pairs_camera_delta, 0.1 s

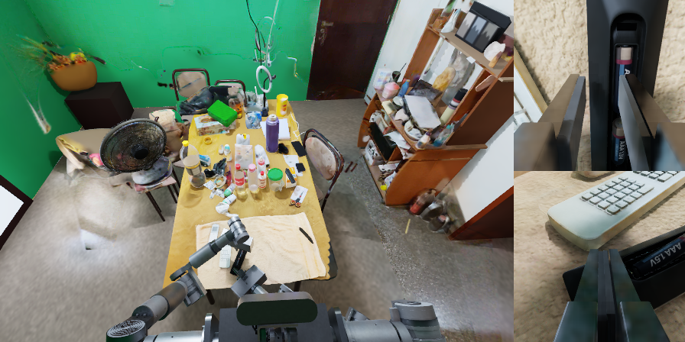R -107 495 1205, -62 -21 76, 72 -53 45, 0. L -93 411 1259, 1 65 76, 94 25 -22, 16. Camera 1266, -2 -66 -75

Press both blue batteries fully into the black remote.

R: position x=+0 y=+0 z=+0 rotation rx=+0.0 ry=-0.1 rz=+0.0 | L: position x=-3 y=+8 z=-5 rotation rx=-0.6 ry=+0.4 rz=-0.3 grip=+1
